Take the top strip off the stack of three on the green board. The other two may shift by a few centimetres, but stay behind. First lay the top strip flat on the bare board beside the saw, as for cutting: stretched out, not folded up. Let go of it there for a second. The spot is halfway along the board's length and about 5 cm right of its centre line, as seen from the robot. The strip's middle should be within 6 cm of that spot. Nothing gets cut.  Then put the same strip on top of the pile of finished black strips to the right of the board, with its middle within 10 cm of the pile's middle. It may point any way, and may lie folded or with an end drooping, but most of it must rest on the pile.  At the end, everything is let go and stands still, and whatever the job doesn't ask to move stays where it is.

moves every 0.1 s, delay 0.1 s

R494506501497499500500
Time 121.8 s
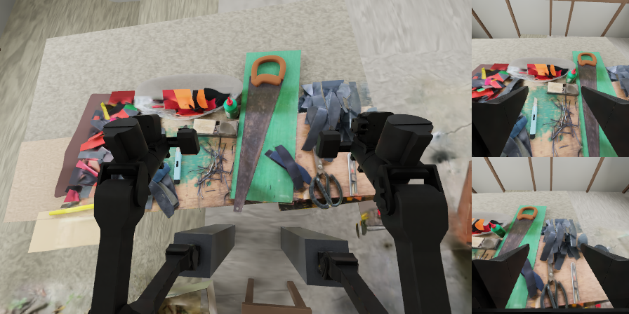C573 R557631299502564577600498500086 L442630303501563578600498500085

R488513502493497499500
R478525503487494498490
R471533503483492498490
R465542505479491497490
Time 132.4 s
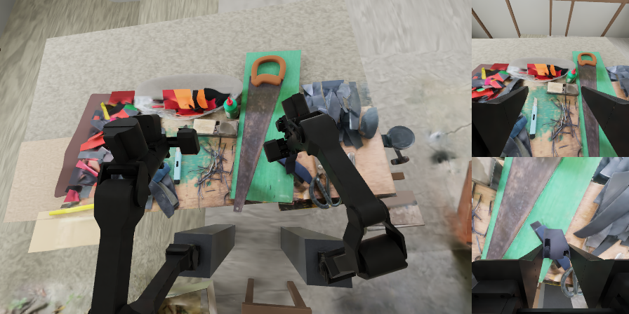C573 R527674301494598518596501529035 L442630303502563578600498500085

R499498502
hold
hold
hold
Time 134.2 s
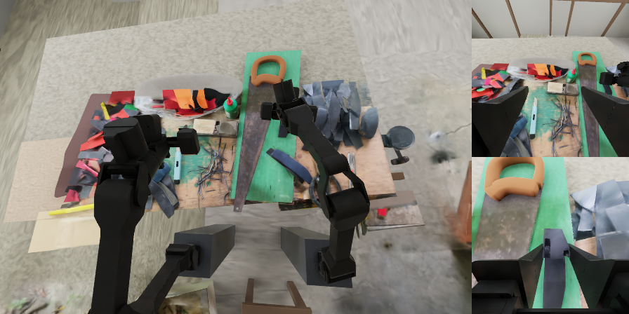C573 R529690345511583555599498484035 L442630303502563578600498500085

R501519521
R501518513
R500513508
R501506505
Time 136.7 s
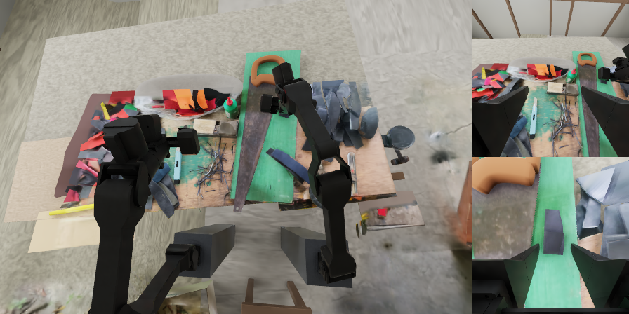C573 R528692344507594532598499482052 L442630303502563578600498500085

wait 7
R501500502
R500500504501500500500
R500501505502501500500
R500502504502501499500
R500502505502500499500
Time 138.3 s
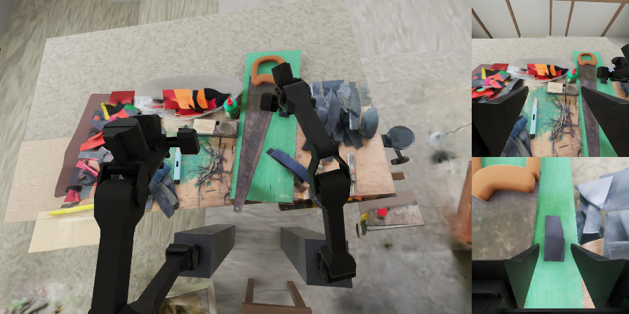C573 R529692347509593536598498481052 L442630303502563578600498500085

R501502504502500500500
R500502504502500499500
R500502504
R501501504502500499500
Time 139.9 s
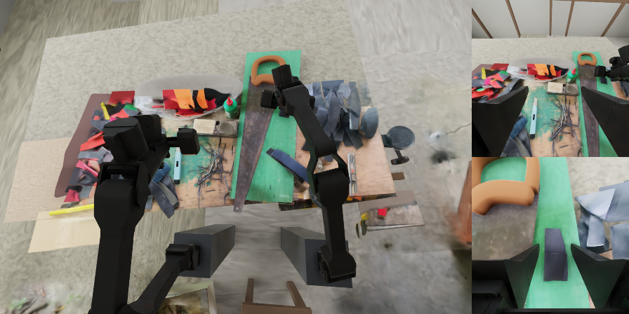C573 R530695354511588545598498479052 L442630303502563578600498500085

R500504502
R501506502
R500505502
R500504501
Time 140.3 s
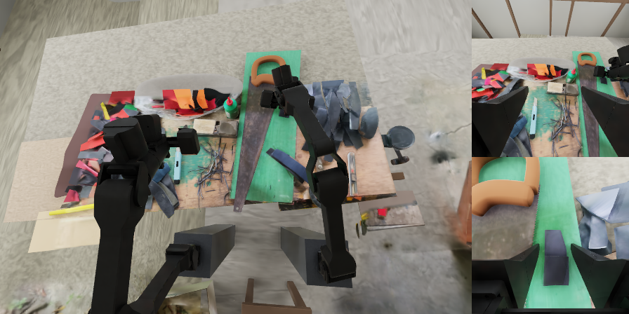C573 R530696355511588546598498479052 L442630303502563578600498500085

R500500500
R500500500
hold
hold
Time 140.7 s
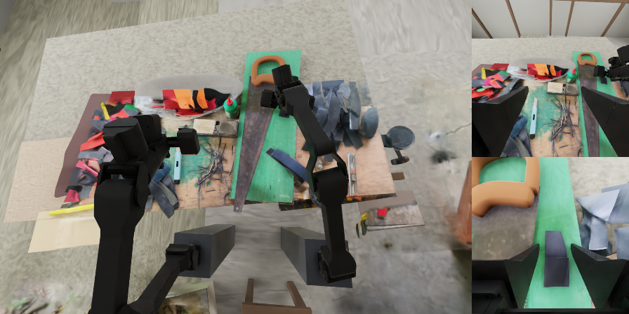C573 R530696355511588546598499479052 L442630303502563578600498500085

R500502500500500500479
R500502500500500500479
R500501500500500500491
R501502499
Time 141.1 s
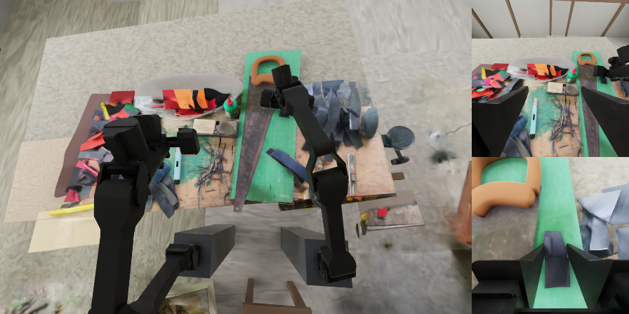C573 R530696355511588546598499479034 L442630303502563578600498500085

hold
hold
R500494500500500500507
R501487500
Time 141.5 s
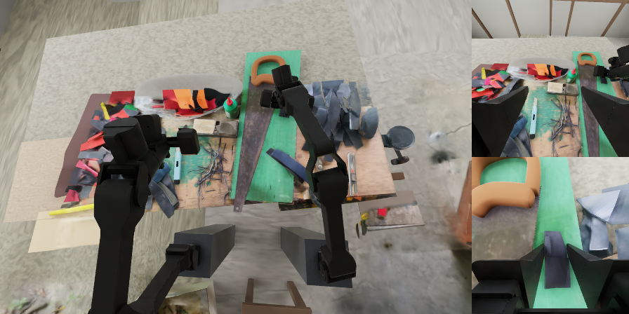C573 R530696355511588546598499479034 L442630303502563578600498500085

R500469497502500500500
R498453495505500500500
R497444490506500499500
R495441487506500499500
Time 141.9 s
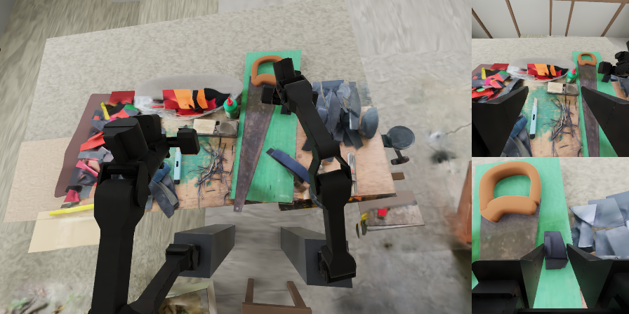C573 R530684353512587548598498478034 L442630303502563578600498500085

R493446477502500500500
R491450469
R492468473499500501500
R494485482500499500505
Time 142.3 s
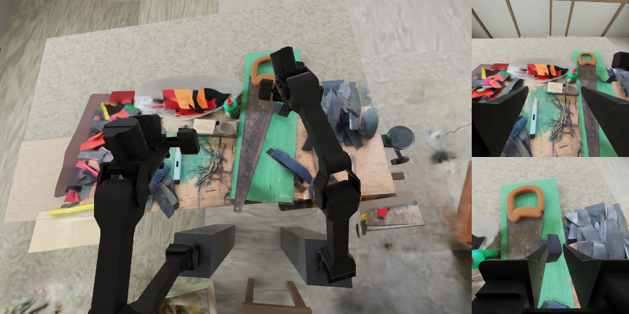C573 R528664345513586550598498479028 L442630303502563578600498500085

R500500500500500500500
R500500500
R499496499
R497497497
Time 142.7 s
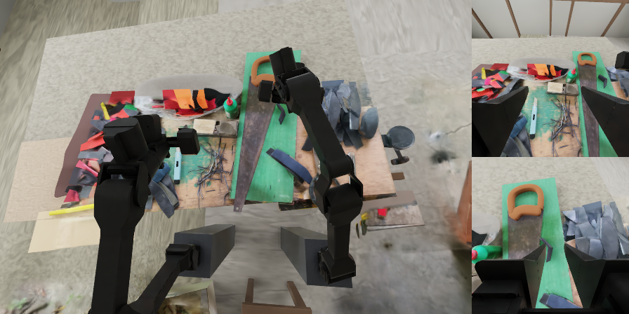C573 R528664342513586549598497478030 L442630303502563578600498500085

R498496500
R500496500
R500496500
R499497500
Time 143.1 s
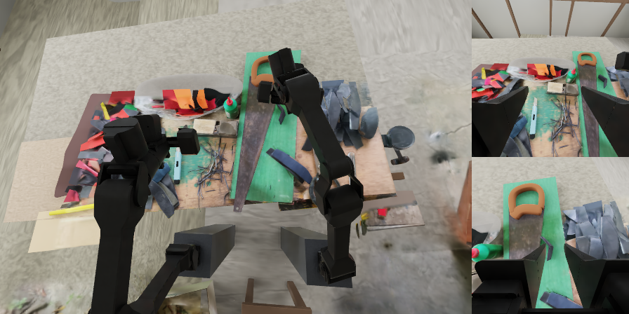C573 R527663342513586549598498478030 L442630303502563578600498500085

R498498500
hold
hold
hold
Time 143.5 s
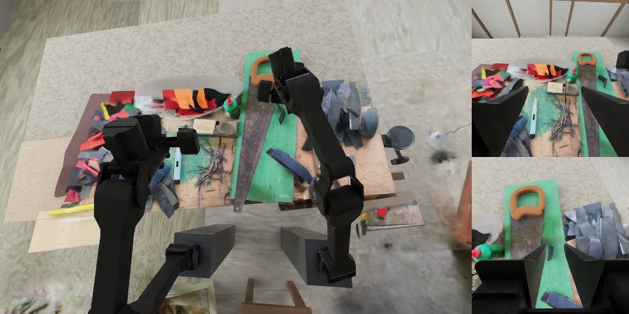C573 R527662342513586550598498479030 L442630303502563578600498500085

hold
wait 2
R499509498497501501515
R498519495495504502515
R497534492491507503507
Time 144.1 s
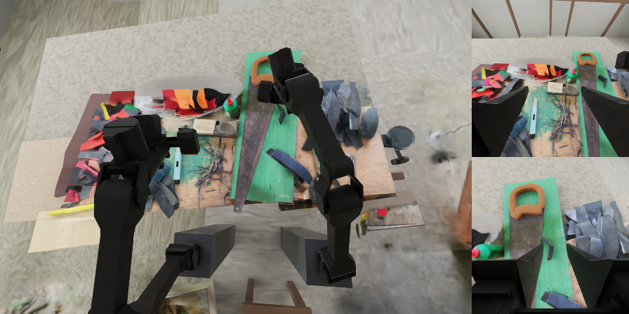C573 R527664342513587548597498477043 L442630303502563578600498500085

R496545489488509504500
R496541490489509504500
R496534491491507503500
R498522495494505502500
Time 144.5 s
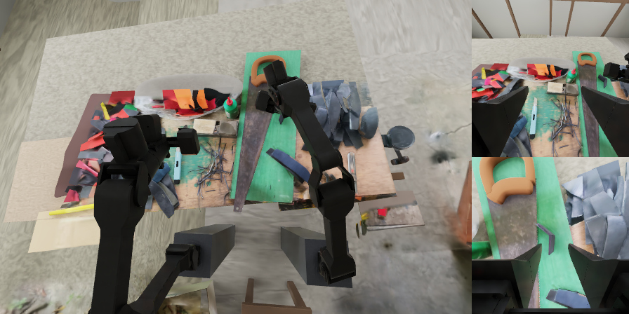C573 R525680337514593533594498466044 L442630303502563578600498500085

R499516496496503501500
R499508498
R500502499
hold
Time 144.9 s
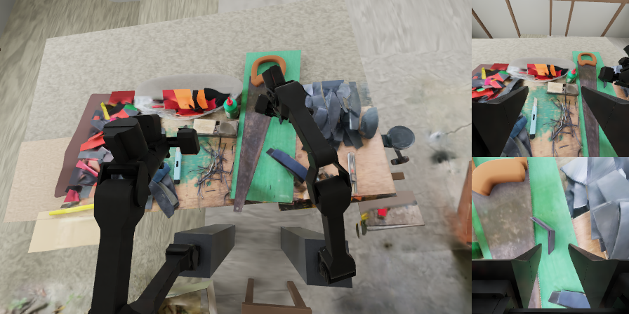C573 R525685336514595528593498462044 L442630303502563578600498500085

hold
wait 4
R501503502
R501507502
R500507502499500500500
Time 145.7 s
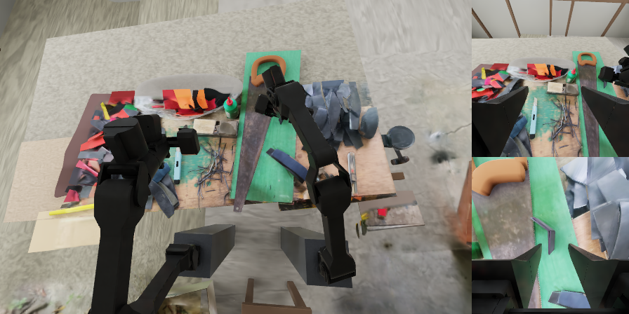C573 R525685336514595529593498462044 L442630303502563578600498500085

R501507502
R500506501
R500506501
R500505501
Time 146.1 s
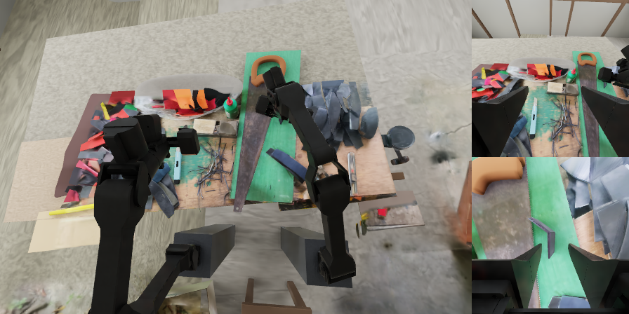C573 R526688337514595528593498462044 L442630303502563578600498500085

R500504501
R500504501
R501504502
R500505501
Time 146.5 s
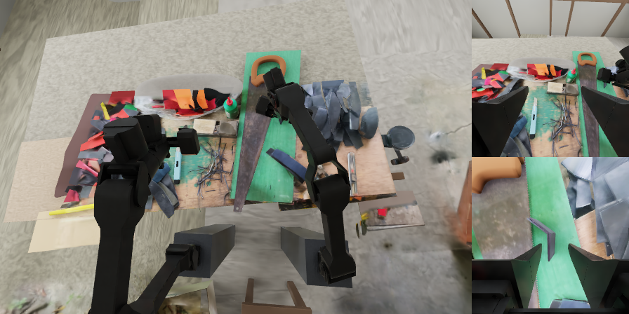C573 R526690337514595528593498462044 L442630303502563578600498500085

R501505501
R501506501
R501504501
R501504501
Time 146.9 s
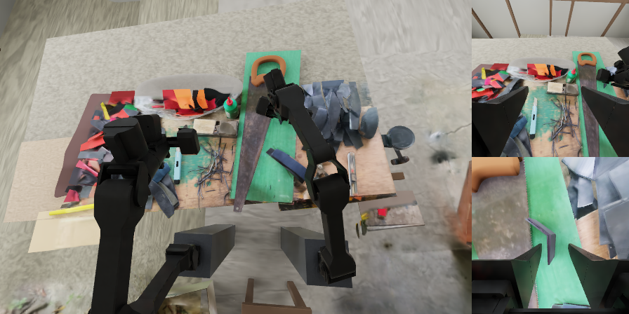C573 R526691338514595528593498462044 L442630303502563578600498500085

R500504501
R500505501
R500503501
hold
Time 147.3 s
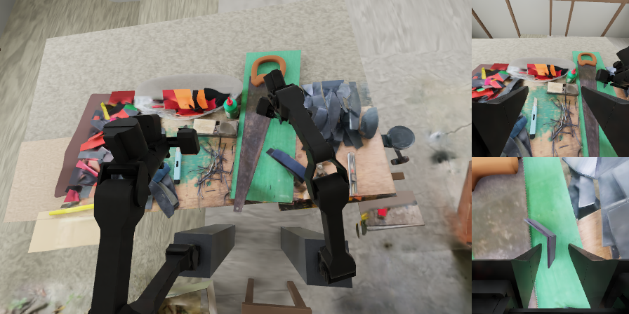C573 R526693338514595528593498462044 L442630303502563578600498500085

R500500500499500500495
R499500500499500500495
R499500500500500500492
R500500500500500500492
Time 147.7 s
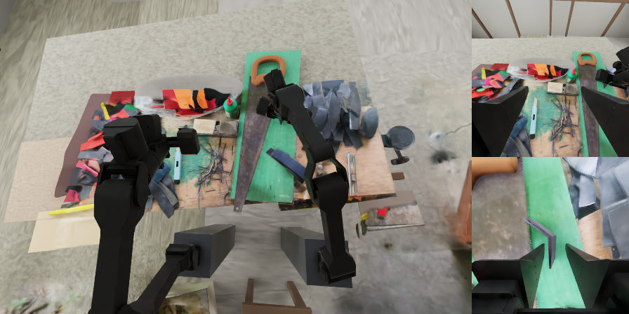C573 R526693338514595527593497462036 L442630303502563578600498500085

R500501500499500500492
R500499500500500500492
R500500500500500500492
R500500500500500500492
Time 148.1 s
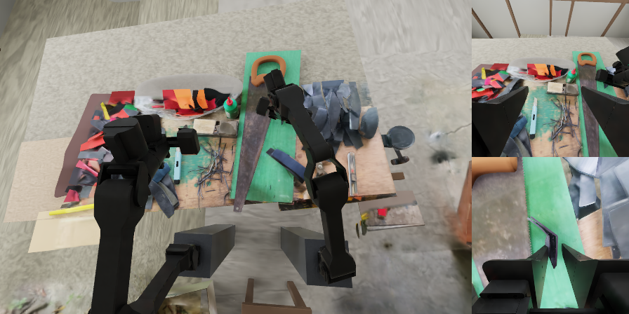C573 R526693338514595527593497462018 L442630303502563578600498500085

hold
R500501499500500500495
hold
hold
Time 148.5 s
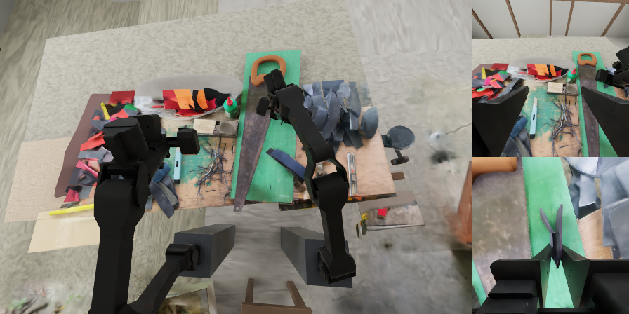C573 R526693338514595527593497462013 L442630303502563578600498500085

hold
hold
hold
hold
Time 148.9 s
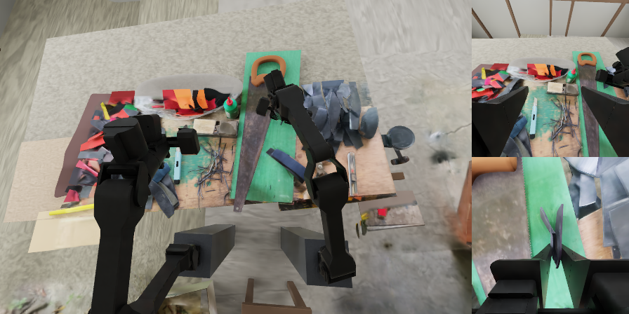C573 R526693338514595527593497462013 L442630303502563578600498500085

hold
hold
hold
R500501500499500500495
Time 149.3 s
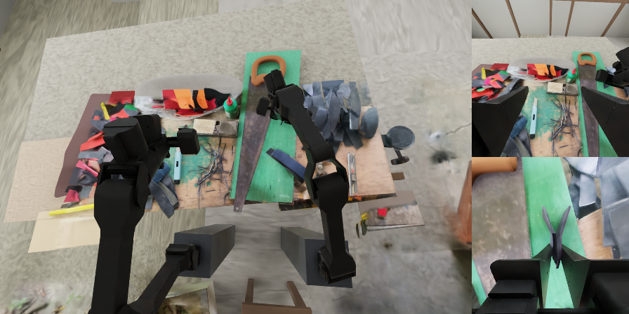C573 R526693338514595527593497462013 L442630303502563578600498500085

R501499501500500500495
hold
hold
hold
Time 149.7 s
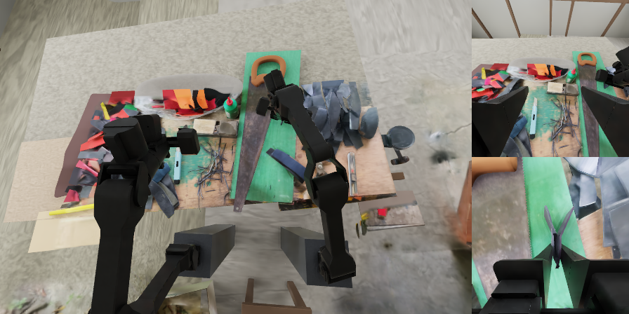C573 R526693338514595527593497462009 L442630303502563578600498500085

hold
R499500500500500500495
R499500500500500500495
R500500500500500500495
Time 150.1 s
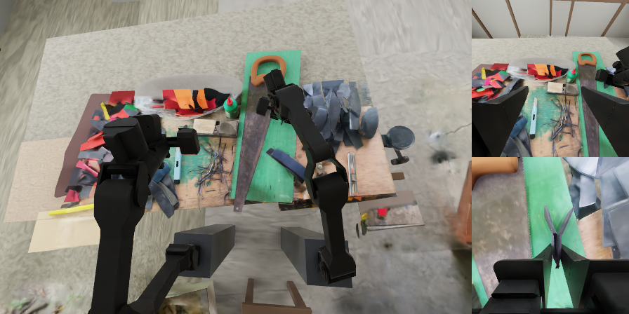C573 R526693338514595527593497462009 L442630303502563578600498500085

R500500500500500500506
hold
hold
hold
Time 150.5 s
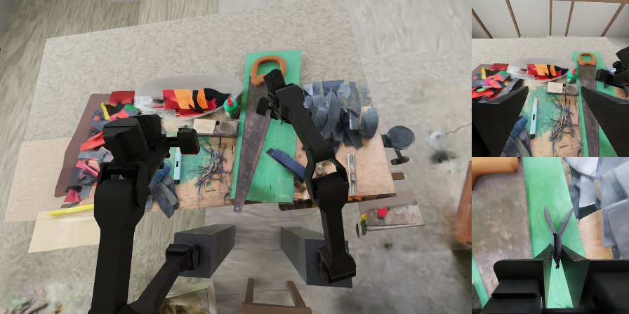C573 R526693338514595527593497462009 L442630303502563578600498500085

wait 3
R500497500
R501495500
R499493499502495504500
R499494498503490508500
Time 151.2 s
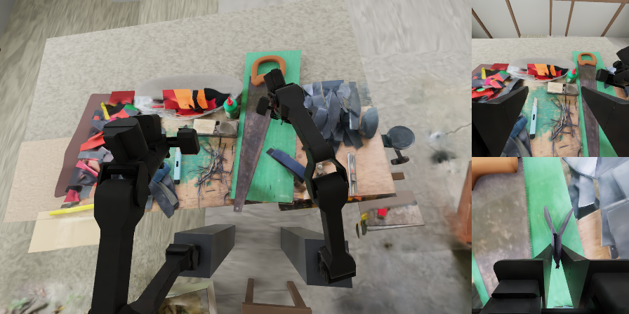C573 R526692338513595527593498463009 L442630303502563578600498500085

R499496496504482510500
R500497494505478509500
R500498492505476507500
R500499492505476506500
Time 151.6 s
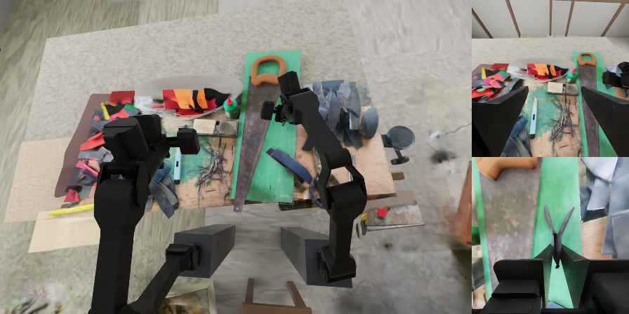C573 R527691336493594533598512487009 L442630303502563578600498500085

R499498492505476503500
R499499492505476502500
R499499492505477501500
R500500492505479501500
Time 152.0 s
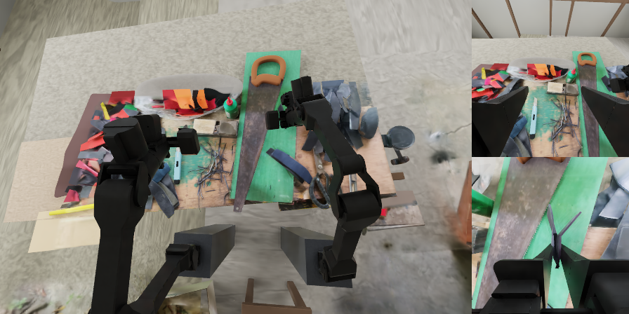C573 R527691332477591533596517520009 L442630303502563578600498500085

R499499493505481502500
R499499494503482501500
R500499496501486501500
R499499497501489500500
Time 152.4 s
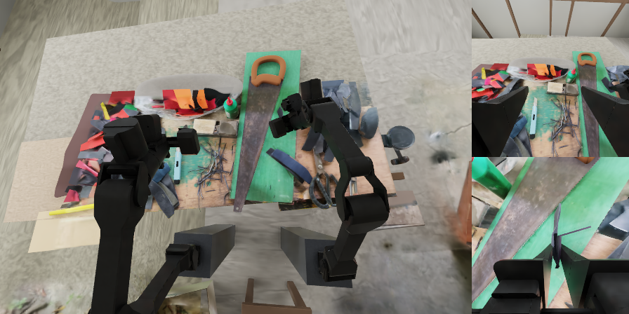C573 R527690330466589530587519545009 L442630303502563578600498500085

R500501499500494500500
hold
hold
hold
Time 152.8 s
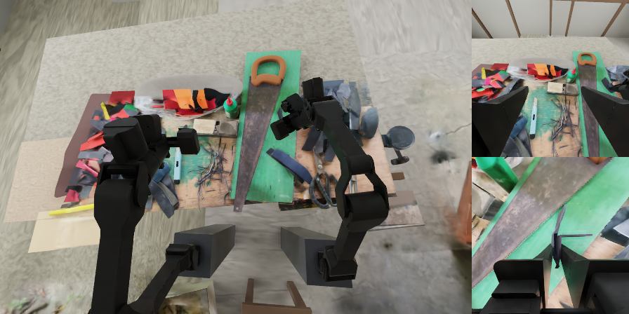C573 R526690329463589527583519552009 L442630303502563578600498500085

hold
R501499499500494498500
R501499499501487495500
R502501498501480492500
R503502498501476490500
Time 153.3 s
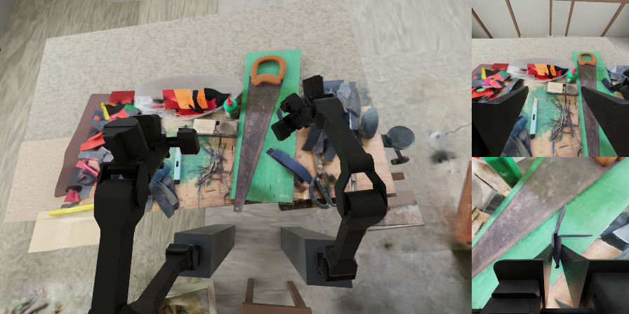C573 R527690329463590524578516561009 L442630303502563578600498500085

R503501497502474489500
R503500498503474489500
R503500498503475492500
R502500498503476494500
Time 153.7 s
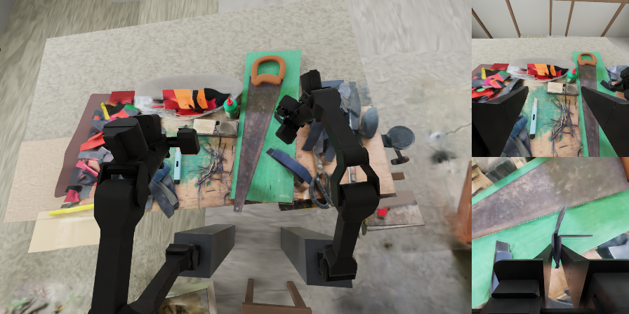C573 R528690328469594514552505585009 L442630303502563578600498500085

R502501498502481497500
R502501499501485499500
R501503499499492500500
R501505500
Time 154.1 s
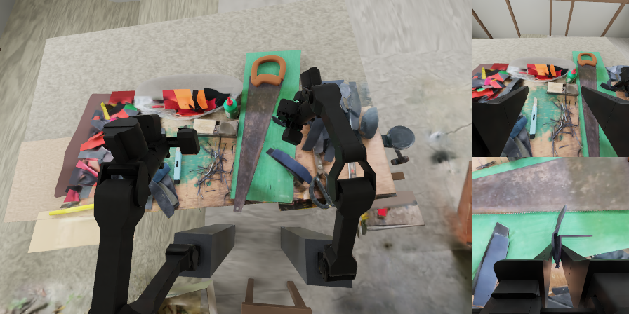C573 R529691328469595508530502595009 L442630303502563578600498500085

R500505500
R500505500
R499503500
hold
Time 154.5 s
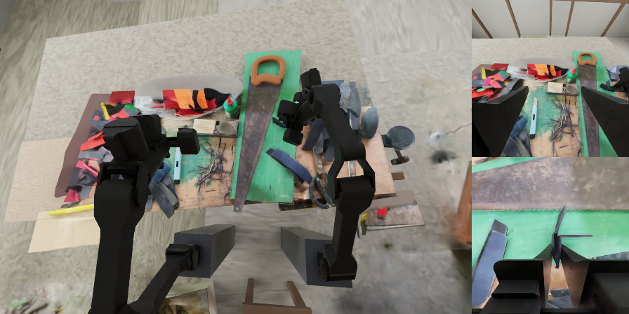C573 R529692328469595507529502596009 L442630303502563578600498500085

R500500500500500500516
R500500499500500500516
R500500499500500500509
hold
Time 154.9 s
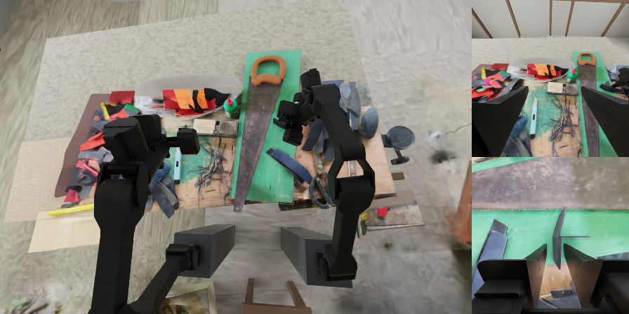C573 R529693327468595507529503596025 L442630303502563578600498500085

hold
hold
hold
hold
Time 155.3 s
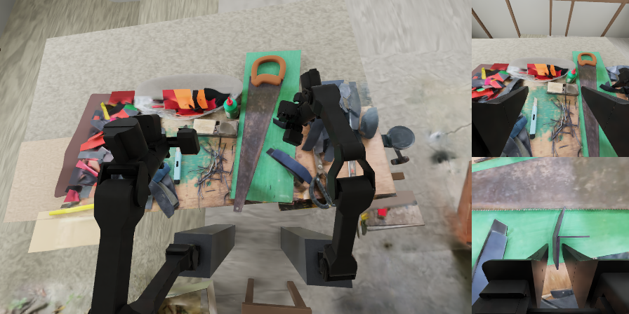C573 R529693327468595507529503596022 L442630303502563578600498500085

R501494500
R504489499
R506484498
R506481498
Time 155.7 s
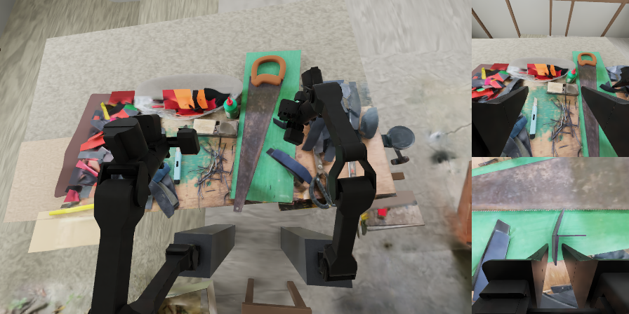C573 R530690327469595507529503596022 L442630303502563578600498500085

R503486500500513502500
R498493502500526504500
R495497505501542505500
R494497506504550505500
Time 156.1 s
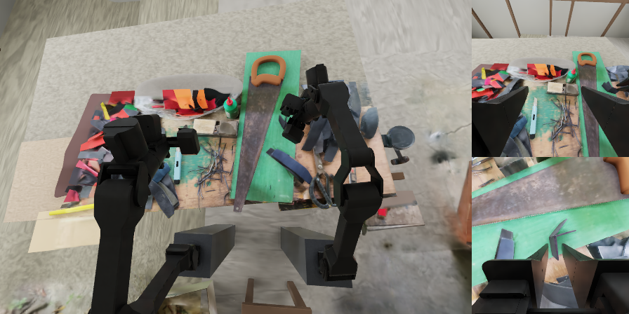C573 R530685328469594515551503586022 L442630303502563578600498500085

R493497507506555505500
R493499506506555504500
R494501506506552502500
R495503505506550501500
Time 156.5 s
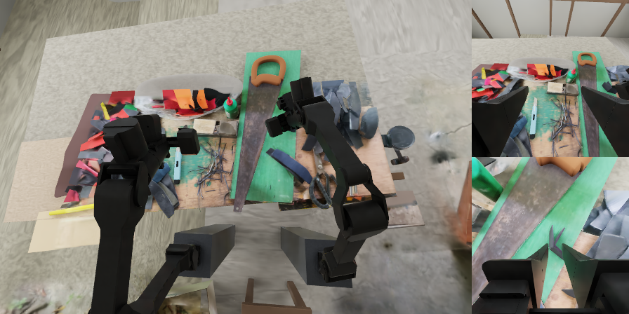C573 R527685330488591540596500528022 L442630303502563578600498500085

R495503505505540500500
R496503504504532499500
R499503502502517499500
R500501500501505500500
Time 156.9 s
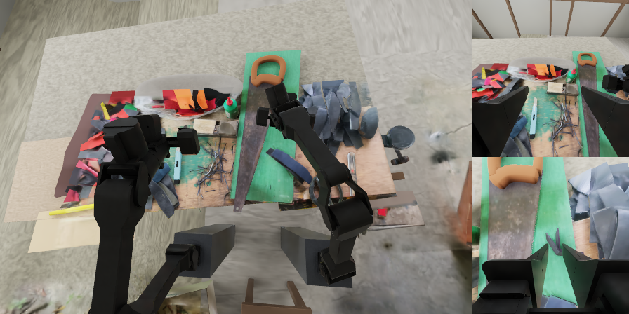C573 R526685332513588546597497477022 L442630303502563578600498500085

hold
hold
hold
hold
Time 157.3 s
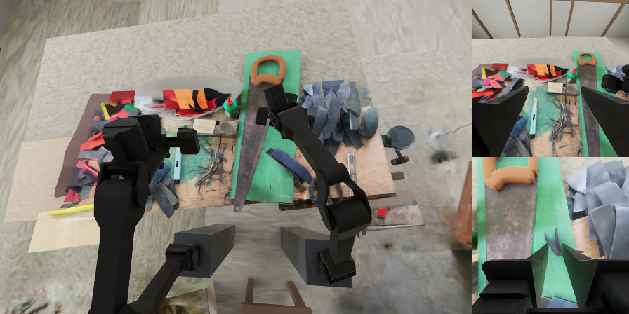C573 R526686332514588546597498475022 L442630303502563578600498500085

R503502505496499501495
R505503511491497502495
R507504515488495502494
R508507515487495502500
R506508512490496502500
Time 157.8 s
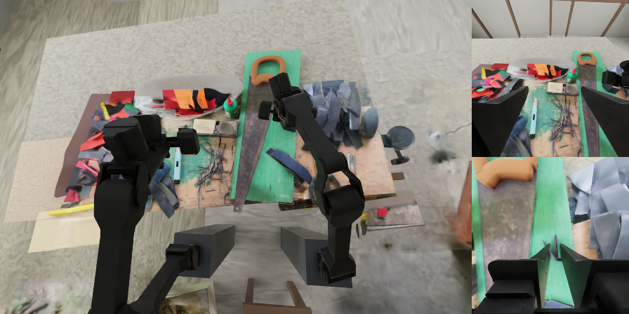C573 R528687336510593535598497479015 L442630303502563578600498500085

R504508509492497502500
R501509504496498501500
R500510500
R499511499
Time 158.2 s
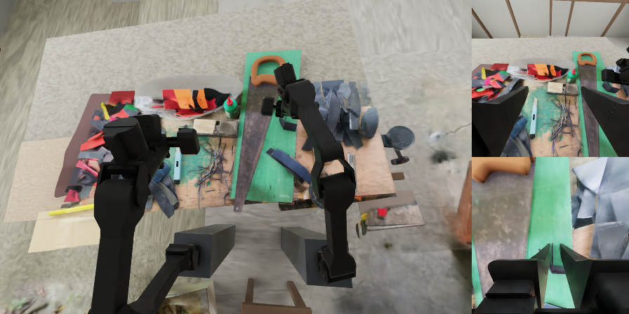C573 R529690339507596527598498482015 L442630303502563578600498500085

R500512499
R502512498
R501512497
R502511497
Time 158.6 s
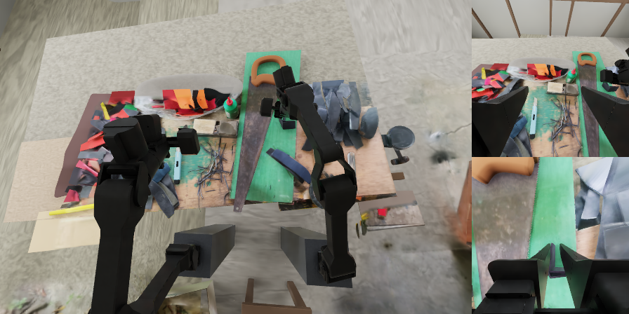C573 R528691340506595530599500483015 L442630303502563578600498500085

R502510497
R503510497
R501504500
R499499501501500500495
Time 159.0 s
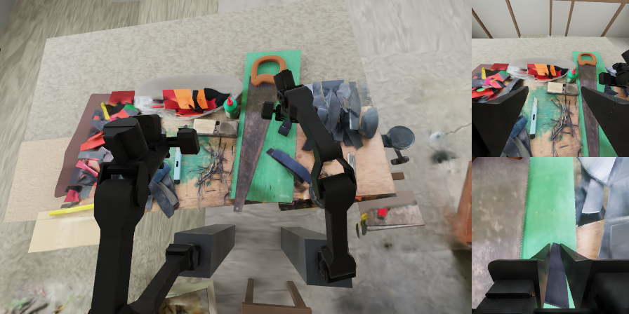C573 R530695338507596527598498482015 L442630303502563578600498500085

R499501500500500500495
R499501500500500500495
R500499500500500501495
R500501500500500500495
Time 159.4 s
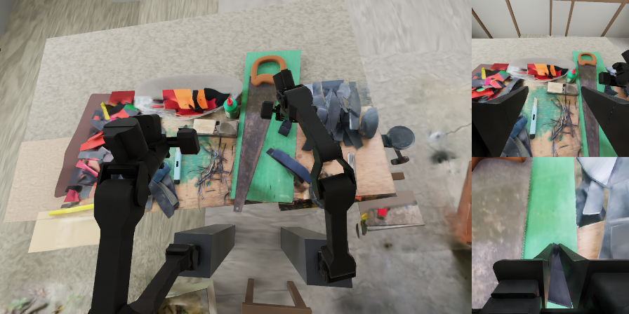C573 R529695338507596527598498482009 L442630303502563578600498500085

R500501500500500500495
R500500500500500500495
R499500500500500500506
hold
